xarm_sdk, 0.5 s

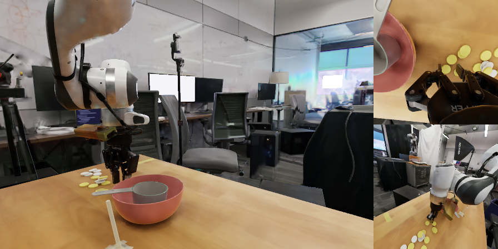R 555 226 31, -2 -1 -100, -19 98 -1, 39. Camera 260 -366 285, 69 71 -14, 72 -69 -2
arm.set_servo_cartesian([554.6, 226.1, 30.9, -179.4, -1.4, -168.8])
arm.set_gripper_position(396)

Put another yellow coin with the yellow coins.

arm.set_servo_cartesian([534.8, 280.8, 56.1, -180.4, -0.2, -184.7])
arm.set_gripper_position(392)
